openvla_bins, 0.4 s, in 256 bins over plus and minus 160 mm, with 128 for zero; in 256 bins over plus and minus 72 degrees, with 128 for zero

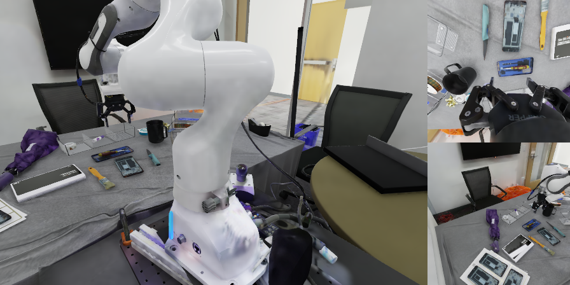R -416 -78 964, -1 93 38, -82 21 -53, 88. Camera 433, 0 -92 -38

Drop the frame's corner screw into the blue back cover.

128 128 127 128 128 128 254
